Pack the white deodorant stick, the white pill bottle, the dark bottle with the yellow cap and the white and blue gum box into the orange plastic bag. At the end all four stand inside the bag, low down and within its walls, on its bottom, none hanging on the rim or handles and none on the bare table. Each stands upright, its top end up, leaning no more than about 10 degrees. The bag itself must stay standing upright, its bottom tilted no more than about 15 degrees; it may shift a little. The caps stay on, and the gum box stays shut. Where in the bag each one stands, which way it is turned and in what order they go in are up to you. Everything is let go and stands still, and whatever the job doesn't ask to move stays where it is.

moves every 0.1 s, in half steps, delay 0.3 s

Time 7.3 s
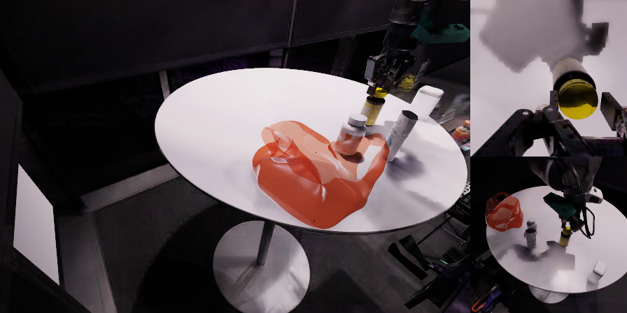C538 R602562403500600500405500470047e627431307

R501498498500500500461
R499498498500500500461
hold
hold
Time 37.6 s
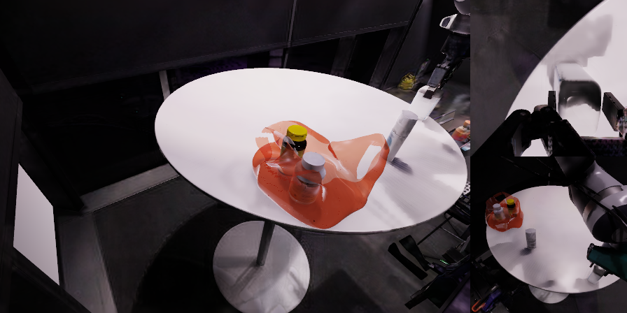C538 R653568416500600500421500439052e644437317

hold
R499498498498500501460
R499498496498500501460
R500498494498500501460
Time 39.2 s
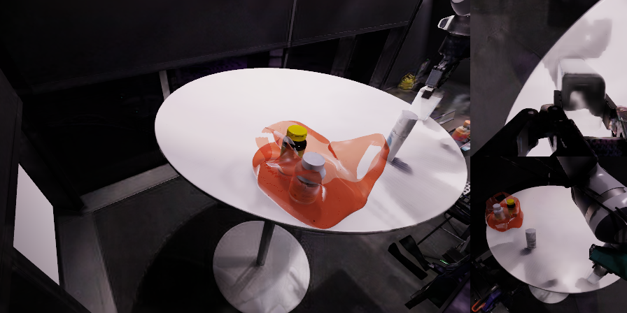C538 R653569417500600500420500440041e644438318

R450338456503526497490
R423350426503536497490
R403370398503540495490
R395402376502546493490
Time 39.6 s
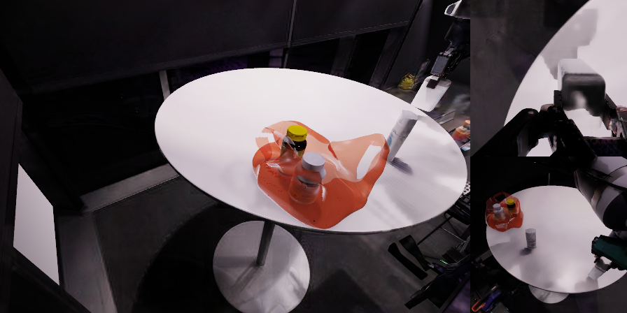C538 R651557416499600498417498444041e644433313

R393426364502550493490
R394446359502554493490
R394458359502558493490
R394468359504560493490
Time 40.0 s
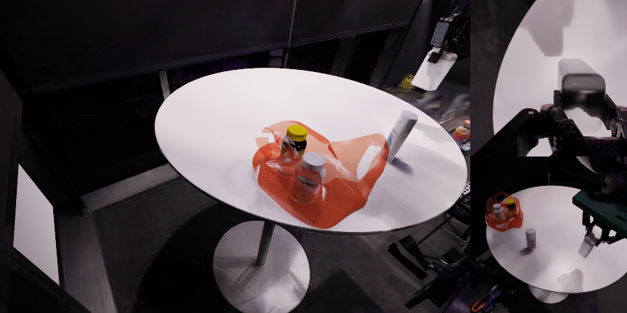C538 R634539406497600498407497462041e640423299

R393474362504562493490
R391480364506562492490
R390484369507562494490
R392486373509562493490
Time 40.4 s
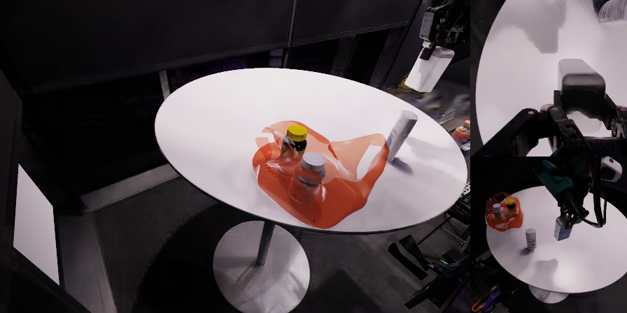C538 R615534387498600497400497492041e638417284

R391488377509560495490
R390490381510558497490
R388492384510558499490
R385492385510554499490
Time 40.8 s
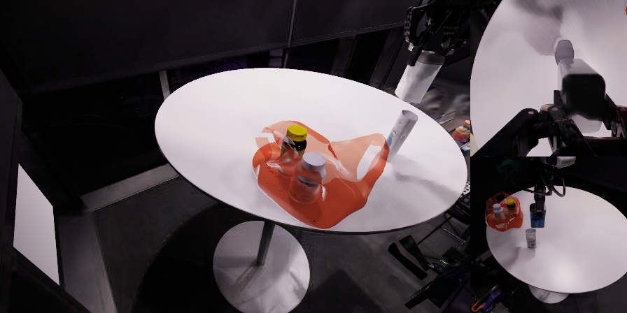C538 R593533365500600495404501527041e638414272

R380492384509552502490
R381496386509548504490
R382498390507544504490
R399510406507532504490
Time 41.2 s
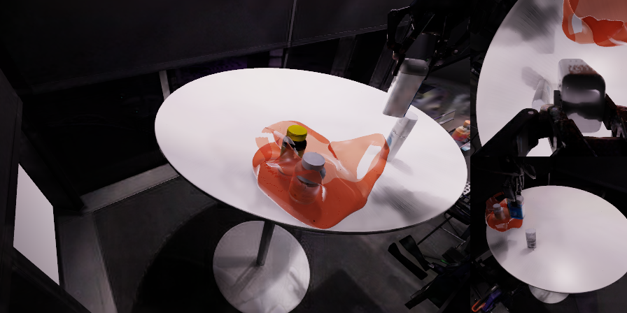C538 R577533350502600496413504549041e637413265

R414522422505524505490
R445530453505514505490
R467536478504508505490
R484528496504506505490
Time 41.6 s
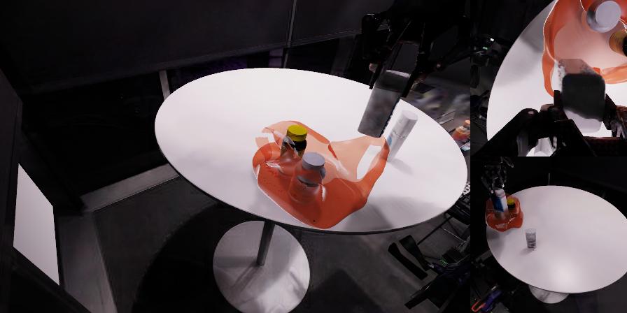C538 R559533333502600498424503565041e635413262

R491518505504504505490
R491508505504504505490
R491502505505502505490
R493500504505502505490
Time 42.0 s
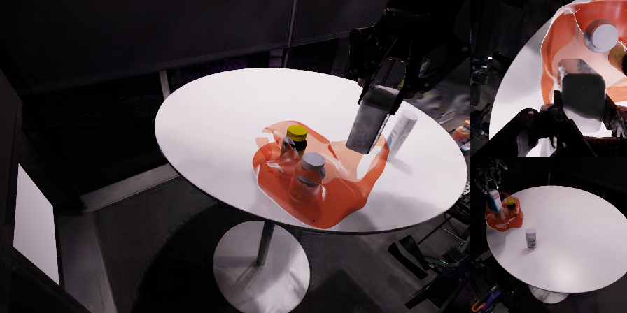C538 R554537327502600498427503568041e633413262

R493500504505502505490
R494500502
hold
hold
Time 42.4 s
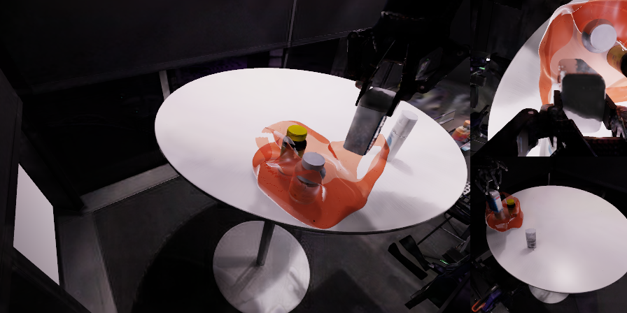C538 R554538328501600498427502569041e633413263

hold
R505498503
R505496503
R505496503
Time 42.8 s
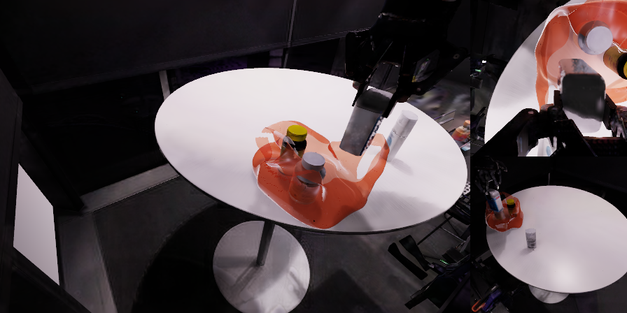C538 R553538328500600500428500569041e633413263

R504496501
hold
hold
hold
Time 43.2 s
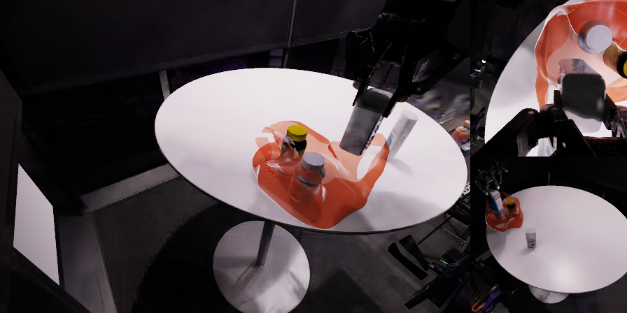C538 R553538328500600500428500569041e633413263

hold
hold
hold
hold
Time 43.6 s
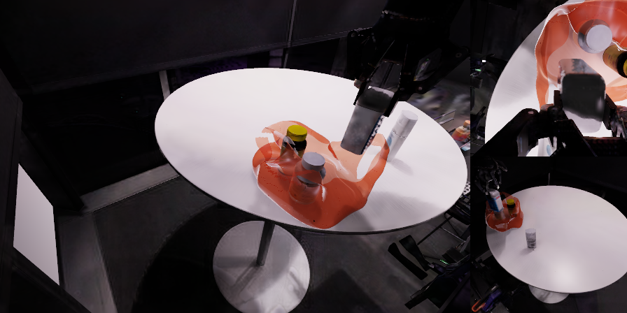C538 R553538328499600500428500569041e633413262

R501506502
R501512502
R499526504
R500538506
R496552507
R494560508
R494566508
R492566508
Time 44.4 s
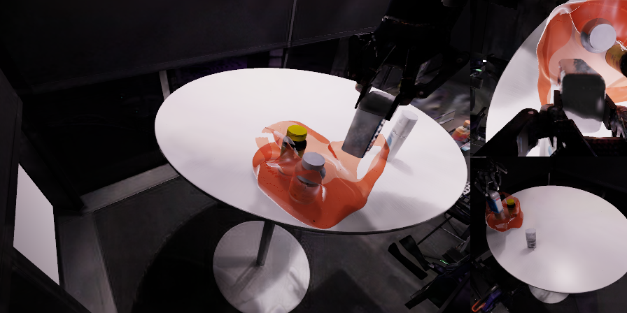C538 R554541328500600500428499569041e633414263

R491570507
R490572507
R491578507
R490584507
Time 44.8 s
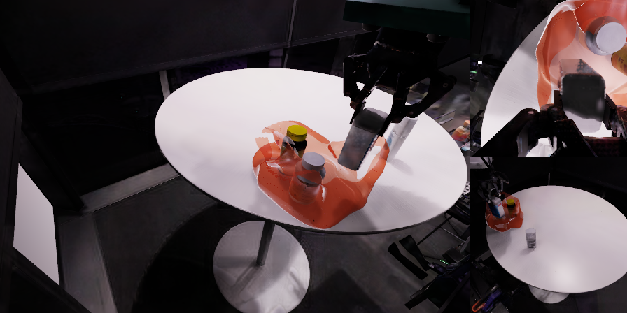C538 R555548328500600500427500569041e630414267

R491584505
R489582505
R489566505
R489552505
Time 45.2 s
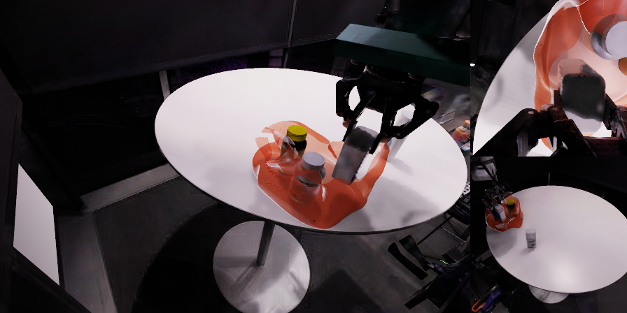C538 R555557328500600500427499568041e626416272

R489534505
R487520506
R487514506
R487510506
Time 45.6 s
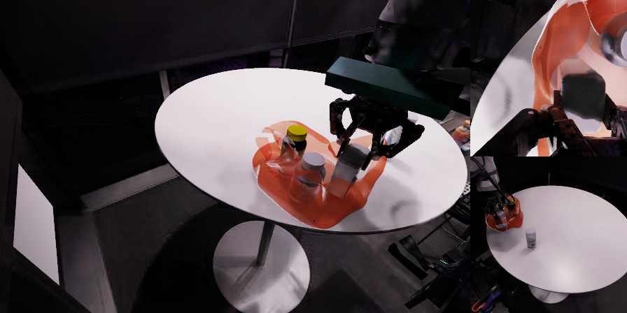C538 R555565328500600500427500568041e622418278

R487510506
R489510505
R489510505
R491508505
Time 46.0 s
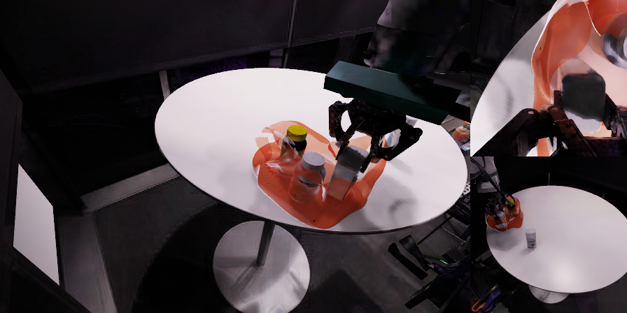C538 R555566328500600500427500569041e621419279

R493506504
R495502504
hold
hold
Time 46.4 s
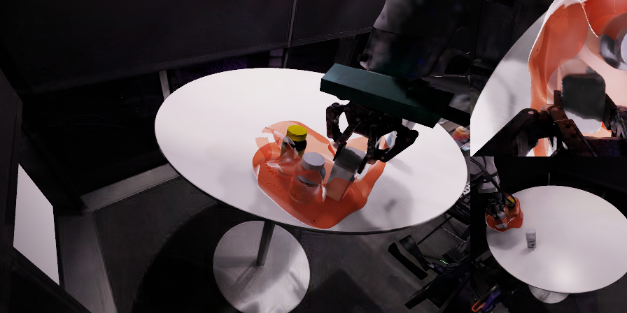C538 R554567328500600500428500569041e621419280

hold
hold
hold
hold
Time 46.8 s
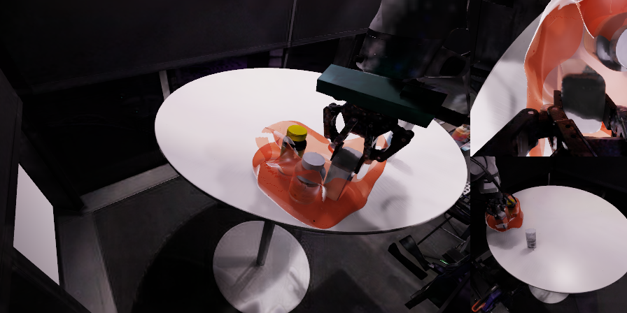C538 R553568329500600500428500569041e620420281

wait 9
R504498499499500498518
R504498499499500498518
R504498499499500498518
R502498499499500498511
hold
R502500499
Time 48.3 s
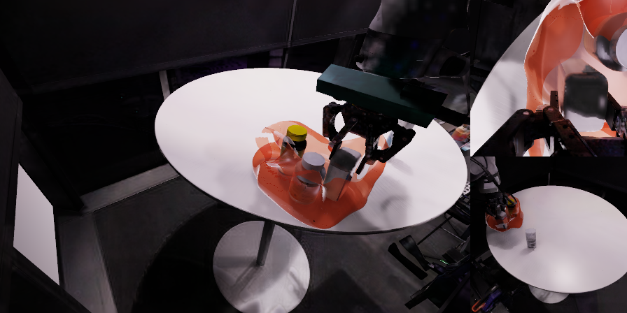C538 R553568329500600500428500569053e620420281

R500488500
R500478500
R501442502
R503410503499498502500
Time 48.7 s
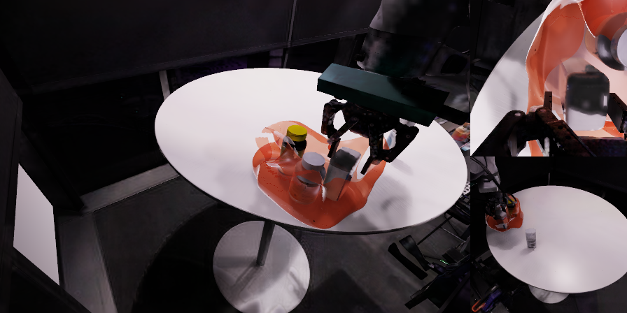C538 R554567329500600500428500569059e621419280

R522398519499490502500
R542396532497482505500
R581426558497468505500
R611456579497458505500
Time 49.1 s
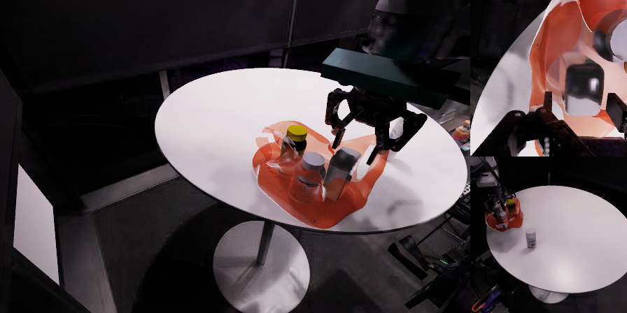C538 R555560329502600501427501569059e624418276

R633486589497450503500
R641502589495446504500
R636508586495448504494
R630508584495448504494
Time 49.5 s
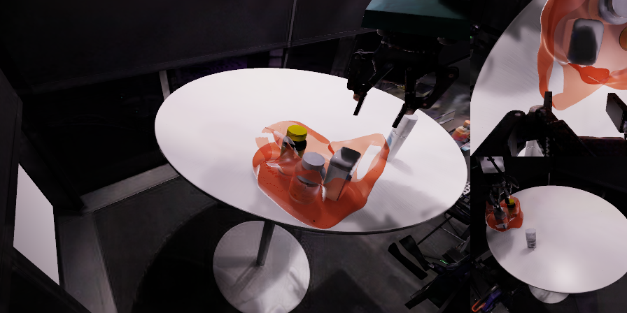C538 R565548339502600502418501557059e632414269

R610506573497458503500
R594506563499466502500
R565506546499478502500
R543508534499486502500
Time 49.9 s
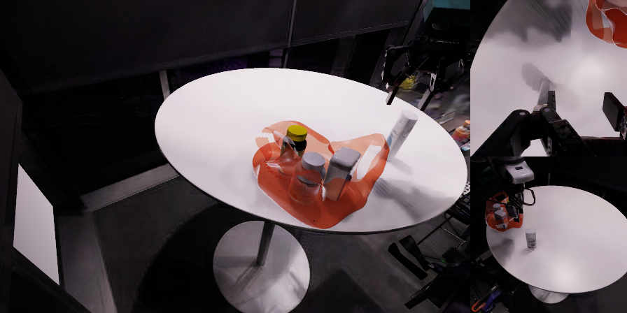C538 R587547353502600500406501535053e636414270

R523508523499490502500
R509508516499492502500
R501508512499494502500
R501508510
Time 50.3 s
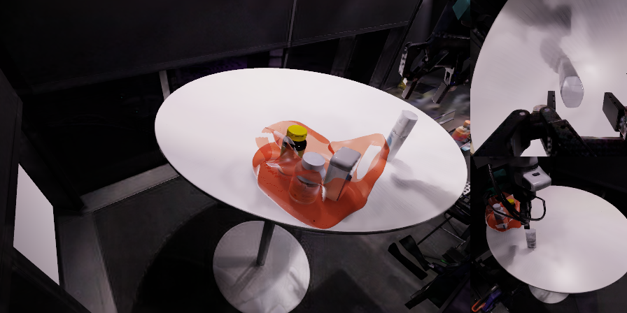C538 R598547359501600500404501527053e638414271

R501508510
R501508510
R499508511
R496508509
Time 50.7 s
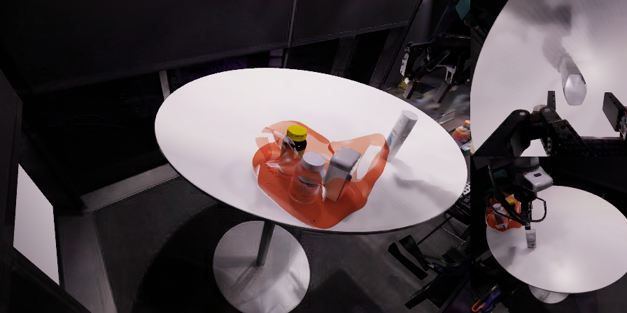C538 R598547360501600500403501525053e638414271

R494508508
R491506505
R492504502
R494500500
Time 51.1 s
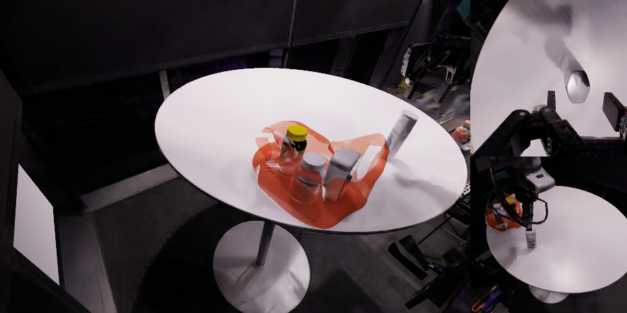C538 R599548361501600500403501524053e638414272

hold
hold
hold
hold
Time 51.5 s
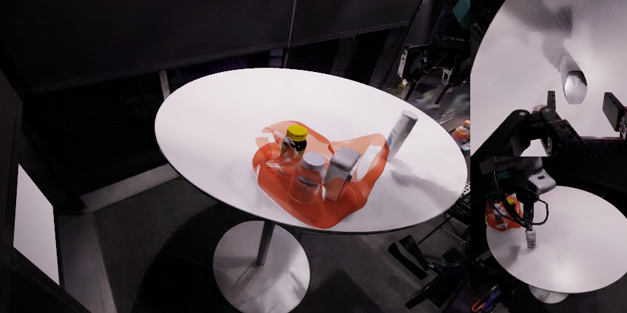C538 R598548361500600499403500524053e637414274

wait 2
R501516498
R501532498
R501550498
R503566495
R503564495
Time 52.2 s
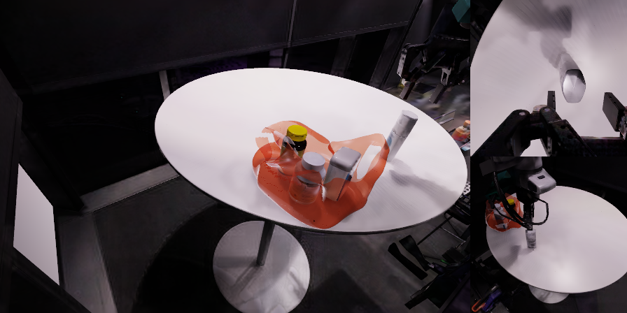C538 R598549362500600500403500524053e637414274

R503558495
R501542496
R501528496
R499518496499500498493
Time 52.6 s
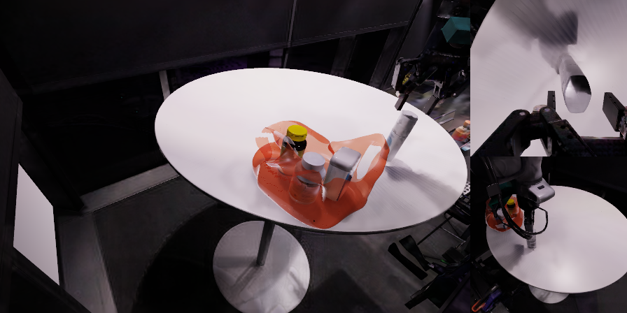C538 R598556362500600500403500524053e635416278

R499510496500500500493
R499508496500500500489
R501506496500500500494
R501506496499500498495
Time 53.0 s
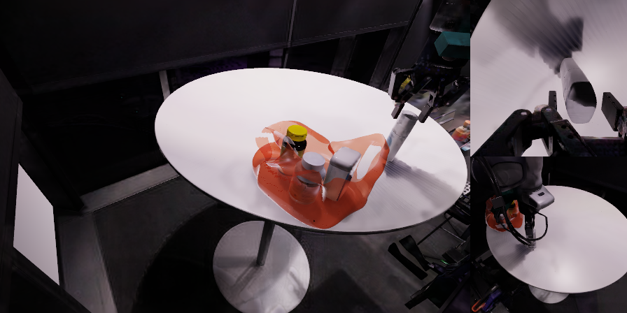C538 R598560362500600499403500524049e634417282

R501506496
R501506496
R501506496
R501504498
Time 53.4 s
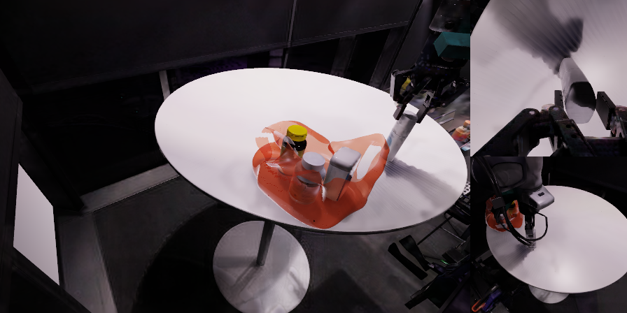C538 R598560362500600500403500524040e634417282

hold
hold
hold
R500500500502500499461
R500500500502500499461
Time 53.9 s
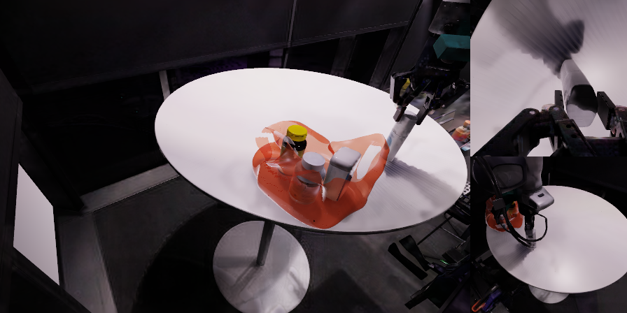C538 R598561361500600499403500524039e633417282

R502500499502500499464
R502500499500500500471
R504500499500500500471
R504500499500500500471
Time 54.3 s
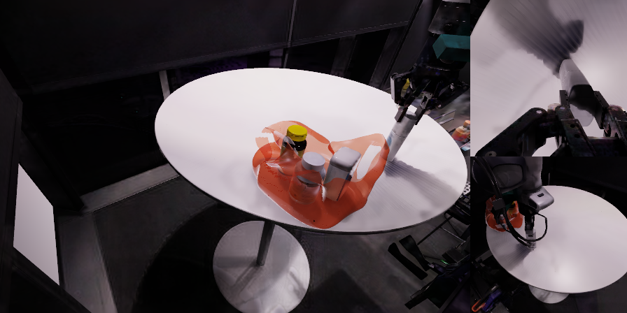C538 R598561361500600499403500524029e634417282

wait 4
R503484497
R503470497
R499424496500506500490
R495380495500512500490
R471340485500532500490
R446314478500550500490
R405330458500568500490
R372356443500578500490
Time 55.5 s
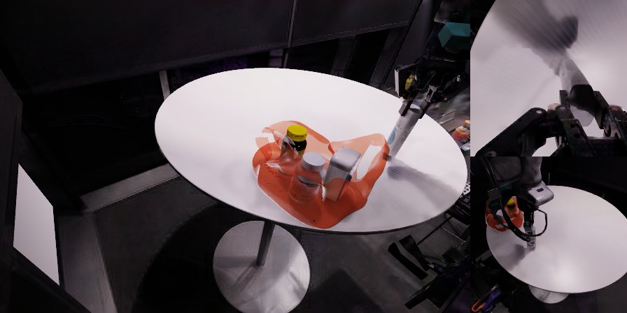C538 R598554361500600500404500528029e635415277

R345404429498584501490
R331442423496588501490
R325470423494584502490
R323484425492582502490
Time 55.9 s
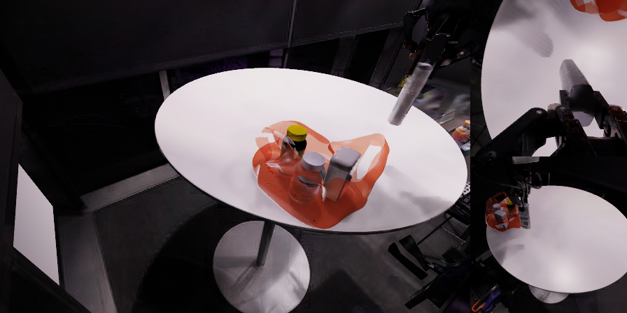C538 R586532356500600502419499558029e639413264

R337494436490566503490
R352502446490552503490
R391510466490532503490
R422514482490518501490
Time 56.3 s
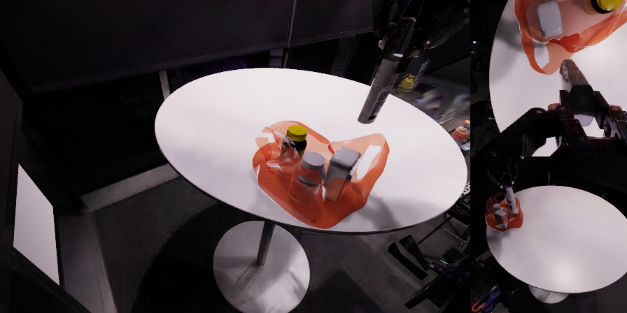C538 R562527344501600504449497586029e636413261

R451508497492508500490
R468500505494504502490
R474494505
R476490505
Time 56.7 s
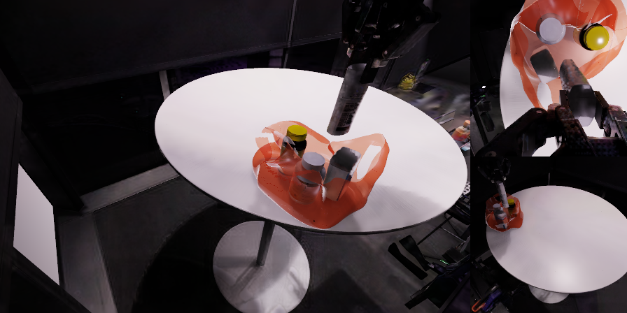C538 R548530337500600502465499594029e631414266

R478488504
R478488504
R482490503
R487494499
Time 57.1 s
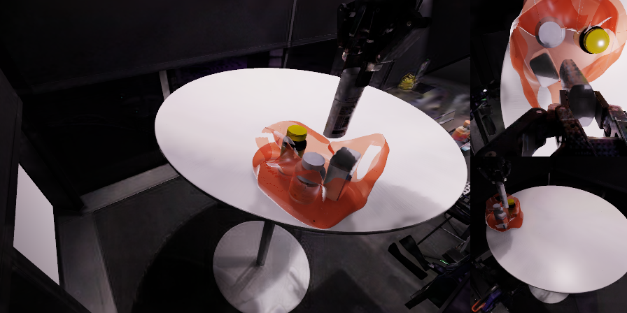C538 R547531338500600501466499594029e630414268

R495498497
hold
hold
hold
